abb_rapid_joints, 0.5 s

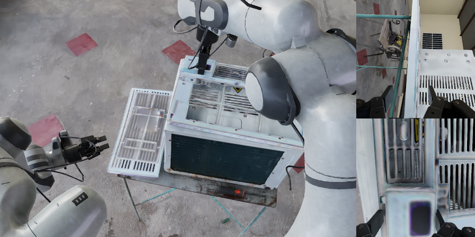R joints 22 35 -7 -84 11 110 113, 634 -56 361, -19 7 -98, -96 20 20, 81. L joints 49 88 -11 -80 -64 97 72, 509 346 24, 43 -90 -3, 5 -1 100, 59. Camera -114 30 1152, 55 0 -83, 0 -100 0
T_ROB_R: MoveAbsJ [21.8,35.3,-6.5,-83.5,11.1,109.7,112.9], vmax, fine, tool0;
T_ROB_R: g_MoveTo 80.6;
T_ROB_L: MoveAbsJ [48.9,88.1,-10.9,-80.3,-63.8,97.5,71.5], vmax, fine, tool0;
T_ROB_L: g_MoveTo 58.8;

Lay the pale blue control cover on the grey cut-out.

T_ROB_R: MoveAbsJ [21.5,35.6,-6.3,-83.2,11.4,109.7,112.6], vmax, fine, tool0;
T_ROB_R: g_MoveTo 88.2;
T_ROB_L: g_MoveTo 58.5;
